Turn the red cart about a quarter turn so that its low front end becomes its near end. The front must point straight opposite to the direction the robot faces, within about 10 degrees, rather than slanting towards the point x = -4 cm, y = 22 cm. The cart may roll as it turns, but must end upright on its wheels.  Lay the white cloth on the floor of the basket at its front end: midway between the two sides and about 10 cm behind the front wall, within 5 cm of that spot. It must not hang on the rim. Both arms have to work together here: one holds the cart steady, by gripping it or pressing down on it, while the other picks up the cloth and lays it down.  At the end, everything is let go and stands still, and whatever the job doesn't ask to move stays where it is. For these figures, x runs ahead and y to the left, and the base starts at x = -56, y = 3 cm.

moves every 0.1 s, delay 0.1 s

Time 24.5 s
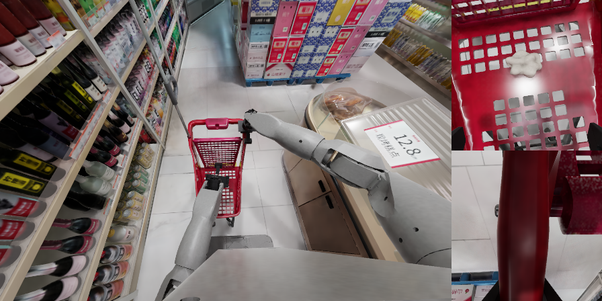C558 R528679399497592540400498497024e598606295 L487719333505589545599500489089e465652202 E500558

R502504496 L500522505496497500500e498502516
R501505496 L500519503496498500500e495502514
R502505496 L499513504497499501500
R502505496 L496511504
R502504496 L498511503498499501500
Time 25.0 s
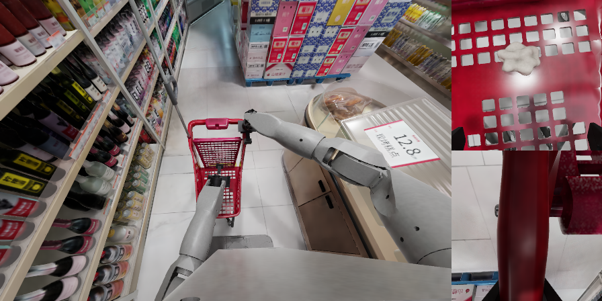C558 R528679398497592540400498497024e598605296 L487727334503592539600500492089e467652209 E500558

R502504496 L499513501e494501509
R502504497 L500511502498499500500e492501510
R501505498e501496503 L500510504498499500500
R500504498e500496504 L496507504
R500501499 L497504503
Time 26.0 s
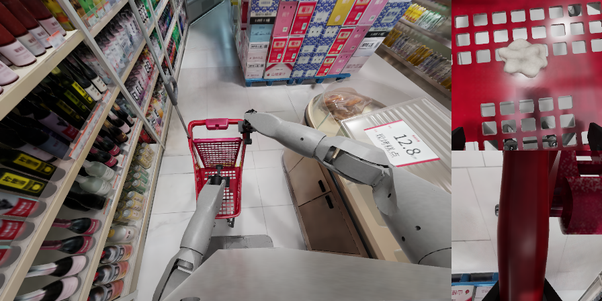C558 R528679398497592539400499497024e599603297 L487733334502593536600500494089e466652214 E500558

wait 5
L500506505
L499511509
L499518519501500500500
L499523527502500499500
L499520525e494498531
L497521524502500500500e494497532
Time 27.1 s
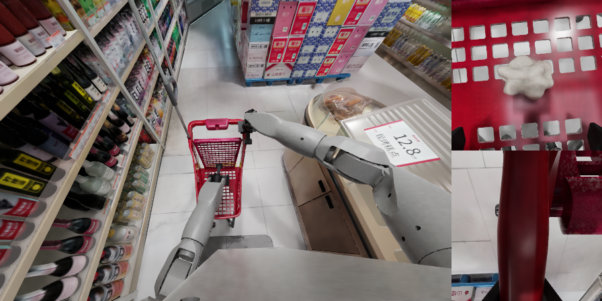C558 R528679398497592539400499497024e599603297 L487742342503593537600499494089e465651222 E500558

L497525524
L494521518
L497517510
L501517507
L502523501
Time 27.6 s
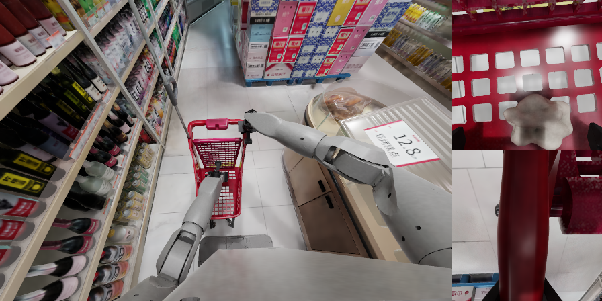C558 R528679398497592539400499497024e599603297 L485750350502592539600500495089e465649234 E500558

L502523500
L502515501
L502509502
L502503503501500500495
L502500504501500500495
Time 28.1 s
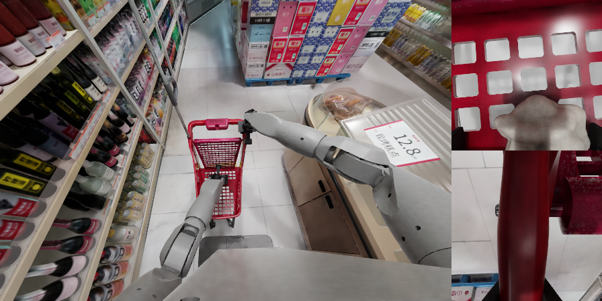C558 R528679398497592539400499497024e599603297 L485758349502592538600500495087e466648238 E500558

L502501501501500500492
L501502500500500500492
L501502499500500500492e496501501
L501501500500500500492e496501501
L500500501500500500492
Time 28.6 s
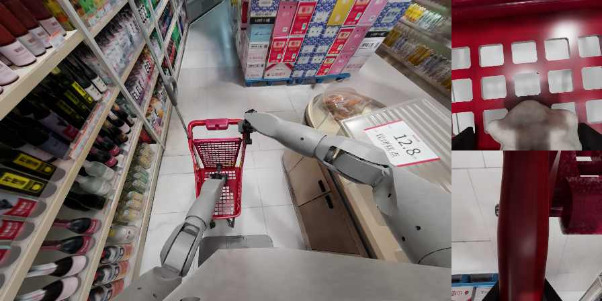C558 R528679398497592539400499497024e599603297 L488758348503592538600499494072e466647239 E500558

L498500503501500500492
L499501501500500500492
L500501500500500500492
L500501500500500500492
L501501500500500500492
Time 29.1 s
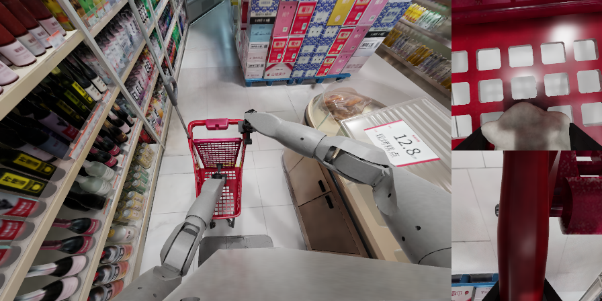C558 R528679398498592539400499497024e599603297 L487757349503592539600500495056e466647239 E500558

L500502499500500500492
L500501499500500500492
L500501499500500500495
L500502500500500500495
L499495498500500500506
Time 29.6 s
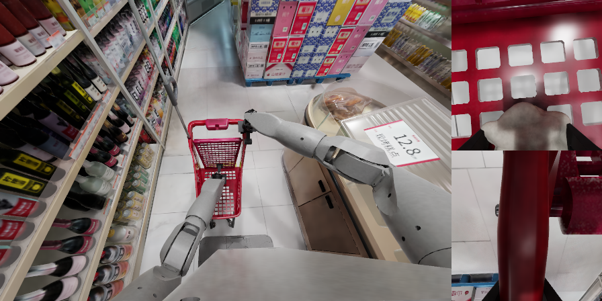C558 R528679398498592539400499497024e599603297 L487758349503592539600500494055e466648238 E500558

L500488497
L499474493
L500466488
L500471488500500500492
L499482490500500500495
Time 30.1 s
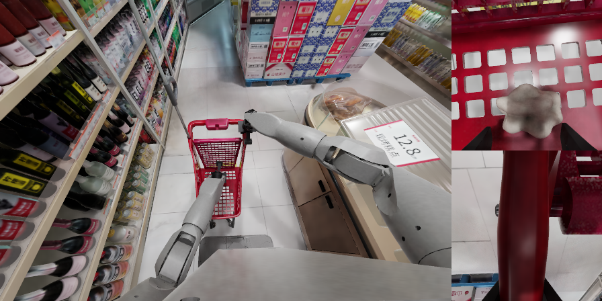C558 R528679398498592539400499497024e599603297 L487744347502592540600500494046e463650231 E500558

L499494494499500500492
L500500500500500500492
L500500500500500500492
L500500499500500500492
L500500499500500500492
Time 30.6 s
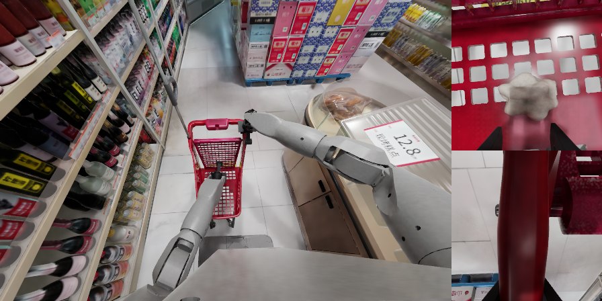C558 R528679398498592539400499497024e599603297 L487743345502592539600500494031e462650227 E500558

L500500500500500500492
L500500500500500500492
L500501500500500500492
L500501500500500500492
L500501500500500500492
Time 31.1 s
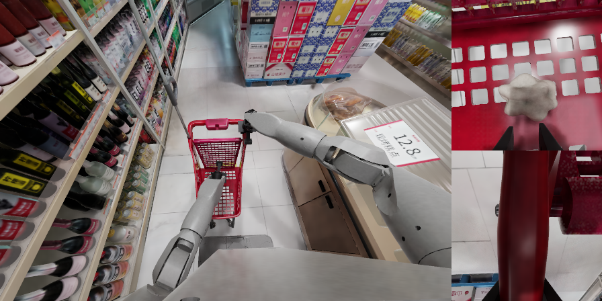C558 R528679398498592539400499497024e599603297 L487742346502592539600500494015e462650227 E500558

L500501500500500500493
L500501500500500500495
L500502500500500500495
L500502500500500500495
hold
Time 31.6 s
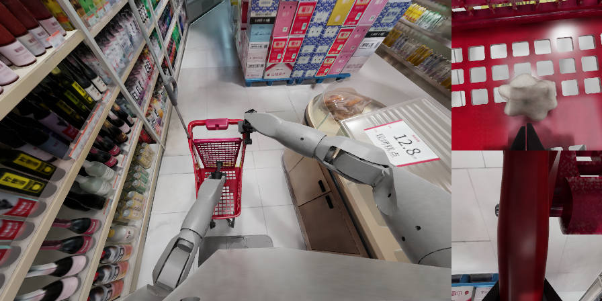C558 R528679398498592539400499497024e599603297 L487742346502592539600500494000e462650227 E500558

hold
hold
L500501500500500500540
L500501500500500500540
L500501500500500500540
L500501500500500500540
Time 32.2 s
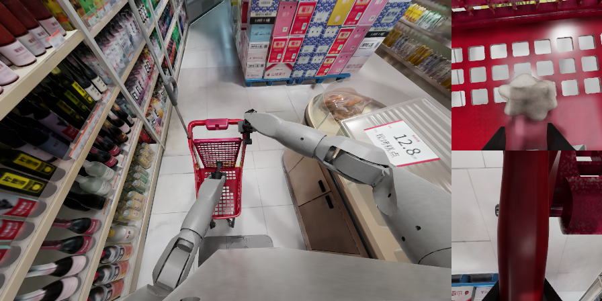C558 R528679398498592539400499497024e599603297 L487742346502592539600500494043e462650227 E500558

L500501500500500500540
L500501500500500500531
L500501500500500500515
L500501500500500500505
hold
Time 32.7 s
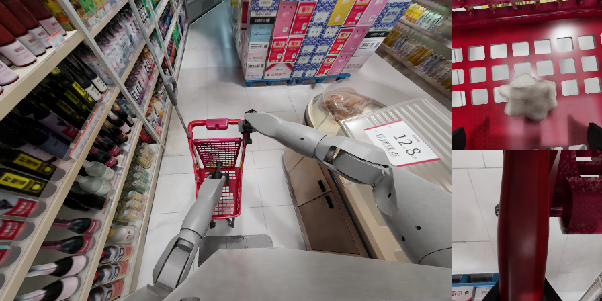C558 R528679398498592539400499497024e599603297 L487742346502592539600500494088e462650227 E500558

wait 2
L500504501
L500507502
L500508504
L500508505
L500506506
L501506505
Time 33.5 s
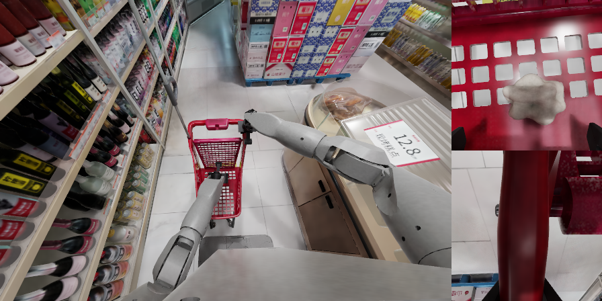C558 R528679398498592539400499497024e599603297 L485746346502592539600500495088e462650229 E500558

L501507504
L502508503
L502508503e497499508
L502508504501500499500e496499509
L500507505
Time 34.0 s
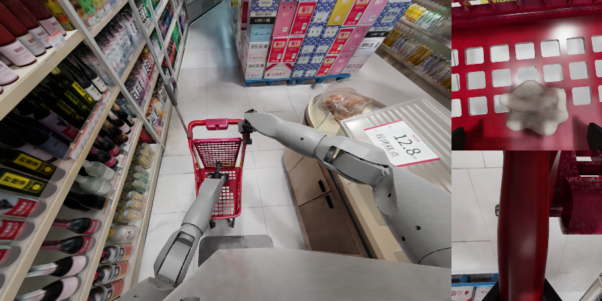C558 R528679398498592539400499497024e599603297 L488749347503592539600499494088e462649232 E500558

L497508505
L498508505
L500508504
L500507505
L501505503
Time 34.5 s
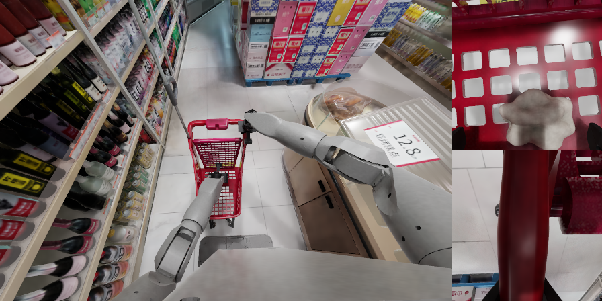C558 R528679398498592539400499497024e599603297 L485753349502592539600500495088e462648236 E500558

L502505502
L503506502
L502508501
L502509501
L502505502
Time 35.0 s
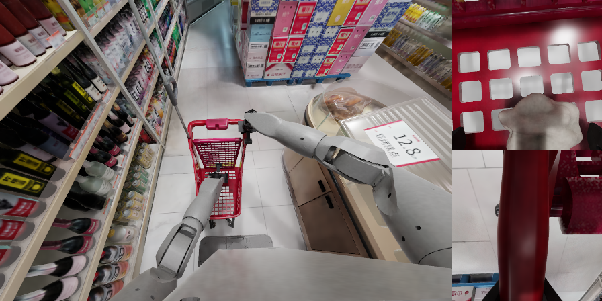C558 R528679398498592539400499497024e599603297 L485756349502592539600500495088e463648238 E500558

L502505502
L502506502
L502508502
L502506501
L502505501
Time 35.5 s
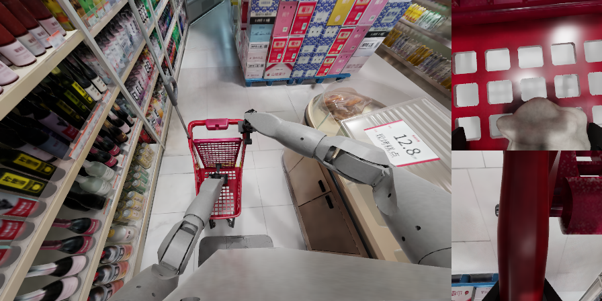C558 R528679398498592539400499497024e599603297 L485759349502592539600500495088e464647240 E500558

L502505502
L502504501
L502501501
L500500500
hold
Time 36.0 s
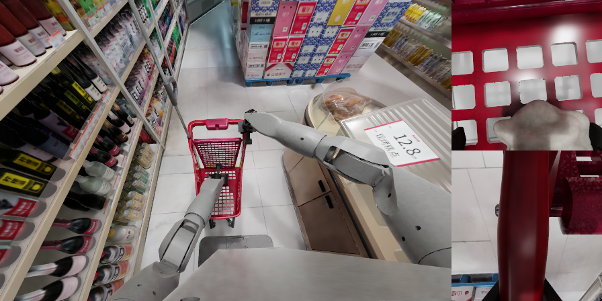C558 R528679398498592539400499497024e599603297 L485759350502592539600500495088e465647241 E500558

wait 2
L504499501
L506498500
L507499500
L506501498
L505502498500500500495
L503503498500500500495
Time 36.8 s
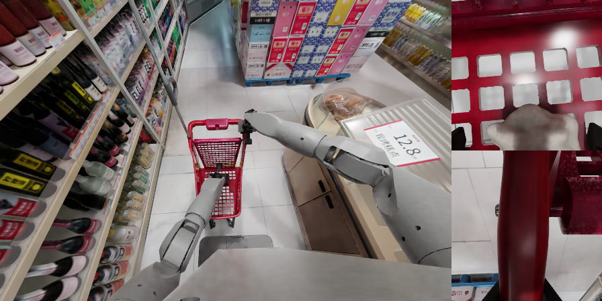C558 R528679398498592539400499497024e599603297 L487758350503592540600499495087e465647241 E500558

L501503498500500501490
L500502498500500501490
L500502499500500500490
L500503498500500500490
L500502499500500500490
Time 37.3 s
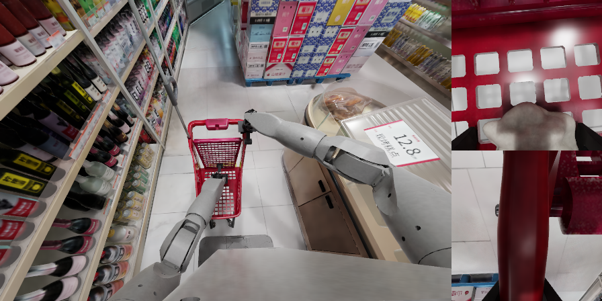C558 R528679398498592539400499497024e599603297 L487758350502592540600500495068e466647241 E500558

L501501500500500500490
L500501500500500500490
L500501500500500500490
L501501499500500500490
L500501500500500500490
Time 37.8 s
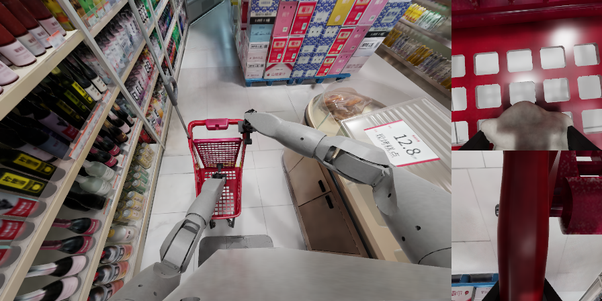C558 R528679398498592539400499497024e599603297 L487759350502592540600500495053e466647241 E500558

L500502499500500500495
L500502499500500500495
L500501500500500500495
L500501500500500500505
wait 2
L500499500
L500497500
L500489499
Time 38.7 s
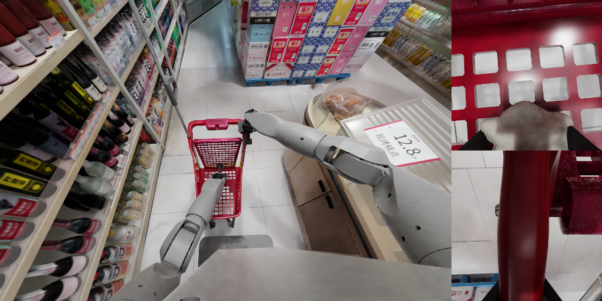C558 R528679398498592539400499497024e599603297 L488758350502591540600500495053e465647239 E500558

L499483498
L499477493
L494476487
L493482487
L496490489
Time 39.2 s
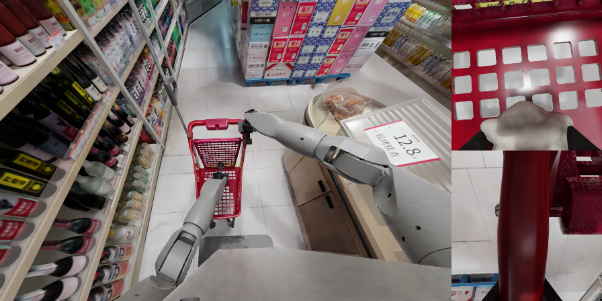C558 R528679398498592539400499497024e599603297 L489747346503591541600499494053e463649231 E500558

L497496495
L498499499
L498499503
L498499504
L497498504
L497498504
L498499503
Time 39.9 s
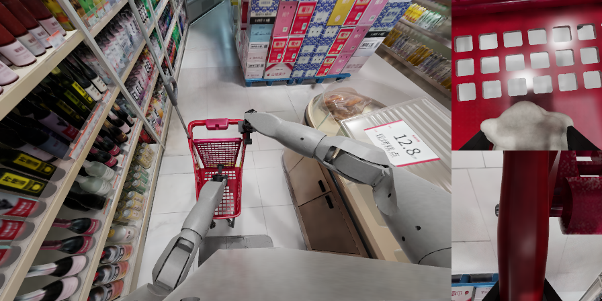C558 R528679398498592539400499497024e599603297 L489747344503592540600499494053e462650227 E500558

L499500502
hold
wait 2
L500501493
L499500487498500500500
L499499474497500500500
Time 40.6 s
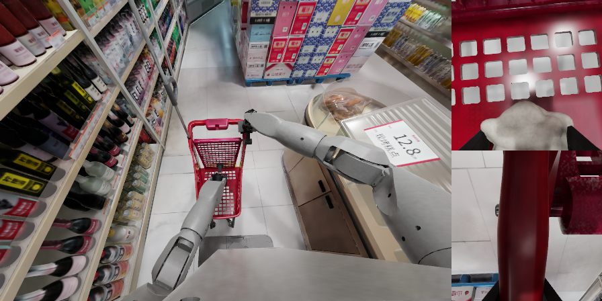C558 R528679398498592539400499497024e599603297 L488745344503591540600499495053e461651225 E500558

L498501461495500501500
L499502465496500500500
L500503464496500500500
L499500464496500500500
L499497469496500500500e487501476
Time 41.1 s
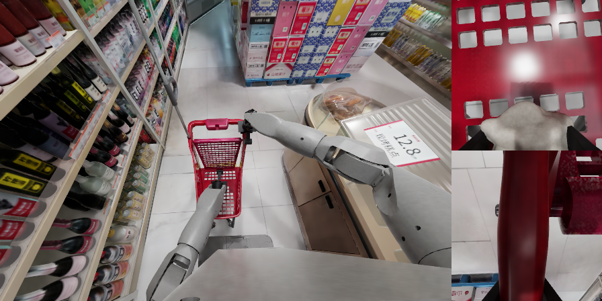C558 R528679398498592539400499497024e599603297 L488744328502594534600500495053e459652213 E500558

L499499466496500500500e486501476
L496500462496501501500
L496500465496500501500
L499508467496500500500
L500511474e489499487
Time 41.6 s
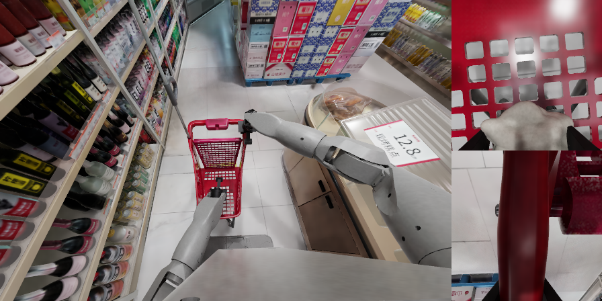C558 R528679398498592539400499497024e599603297 L487744312502596527600500495053e455651203 E500558

L500511479498500500500e487499492
L497507489
L496508495
L500510497
L500511497e491501506
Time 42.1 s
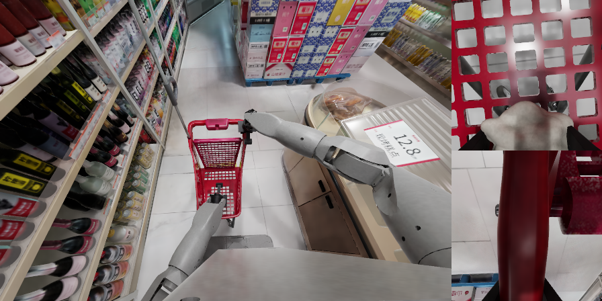C558 R528679398498592539400499497024e599603297 L487747307502597526600499496053e452651200 E500558

L501512496e489501507
L498510499
L495506502
L498506500
L500508499
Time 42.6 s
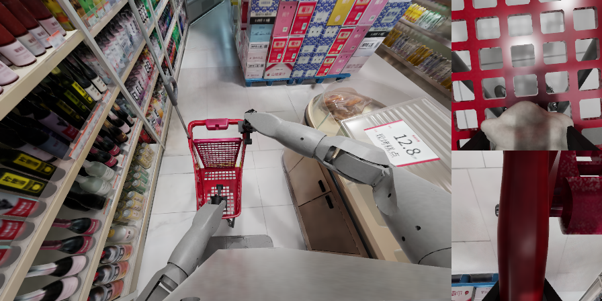C558 R528679398498592539400499497024e599603297 L488750306502597526600499495053e449651201 E500558

L500508498e491500506
L501505499500501500528e491500506
L498502501500501500528
L495502503501500501518
L497502501
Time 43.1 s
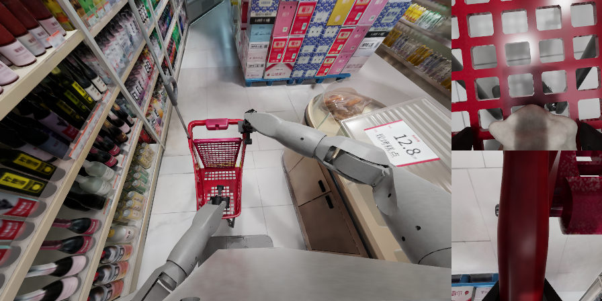C558 R528679398498592539400499497024e599603297 L488752306502597526600499494079e448651203 E500558

L499502499
L500502499
L500502499
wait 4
L500497500501500500510
L500493501502500500510
R500501500500500500539 L500483499504501500506
R500501500500500500539 L502473499506502499500
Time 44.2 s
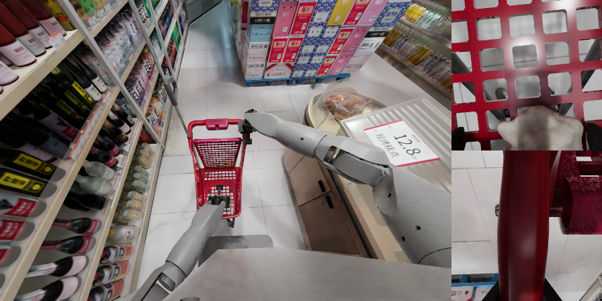C558 R529679397498592538400500496033e599603297 L488749306502596528600500494088e445650201 E500558

R499500502501501501530 L502466499508502499500e475495485
R499497504501501502510 L499464499508502499500e472494486
R499497503 L498468499507503499500
R500498502 L496467499508503499500
L497465497509503499500
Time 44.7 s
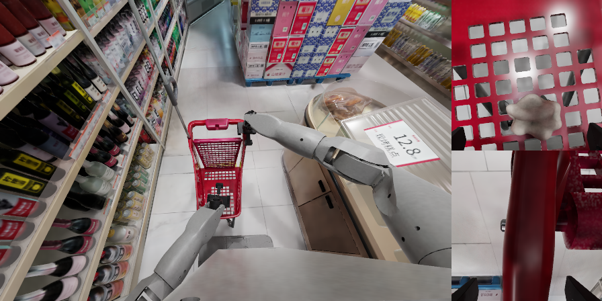C558 R529681396499593537400500496062e599604297 L488732307504591541599500490088e436647194 E500558

L497466496509503498500
R500496500 L495467495509503498500
R499492497 L493466495510503498500
R500490496e509494502 L493467495510503498500e469487488
R500477491e517490501 L491461493511504498500e465483486
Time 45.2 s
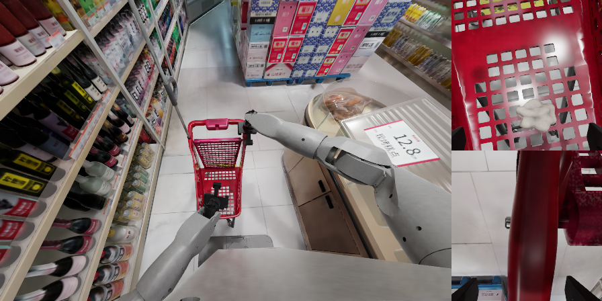C558 R529679395498593537400499497062e602602296 L486714305509582556599499486088e424642186 E500558

R502462488 L489453493514505498500
R501455485 L488449493515505497500
R502453486 L489454490514505497500
R502466489 L491467492510504498500
R501478493 L495479494506502499500
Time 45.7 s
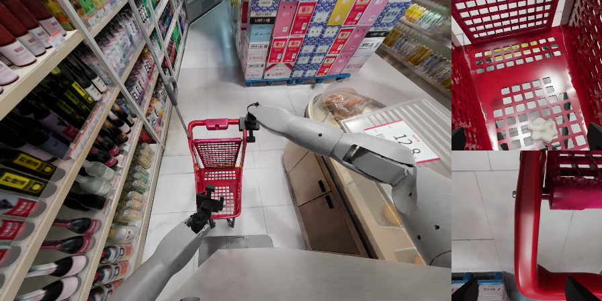C558 R529660388498593538400500496062e610598296 L481692303517566573598500478088e410633179 E500558

R501492497 L498491497
R500499498 L501497498
hold
hold
hold
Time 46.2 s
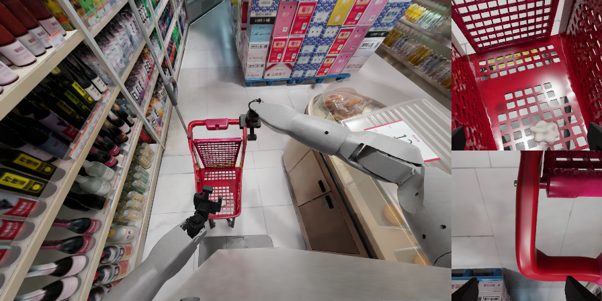C558 R529657388498592538400500496062e612596296 L480690302517565574597500477088e406630178 E500558

hold
hold
hold
hold
hold
hold
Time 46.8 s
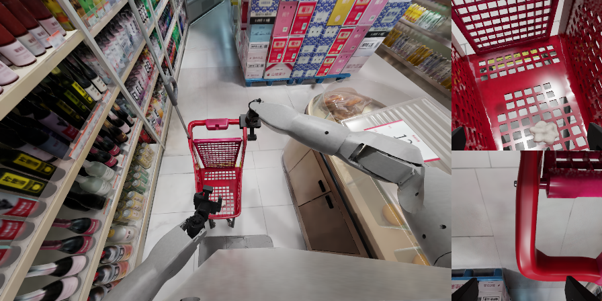C558 R529657388498592538400500496062e612596296 L480690302517565574597500477088e406630177 E500558

hold
hold
hold
hold
hold
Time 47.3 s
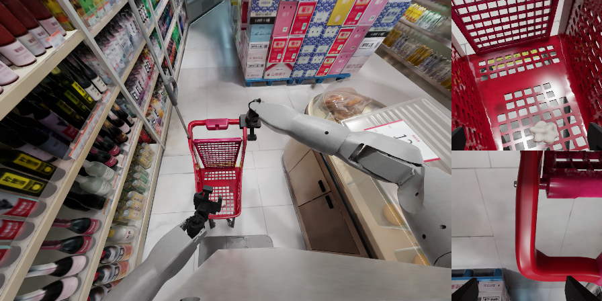C558 R529657388498592538400499496062e612596296 L480690302517565574597500477088e406630177 E500558

hold
hold
hold
hold
hold
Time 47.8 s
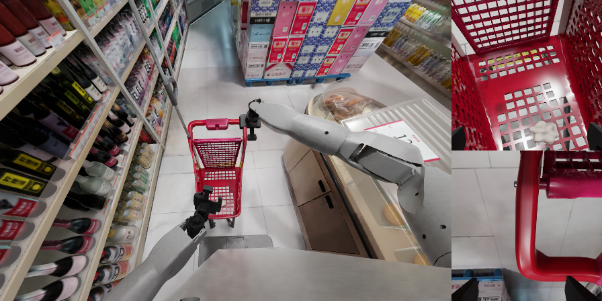C558 R529657388498592538400499496062e612596296 L480690302517565574597500477088e406630177 E500558

done
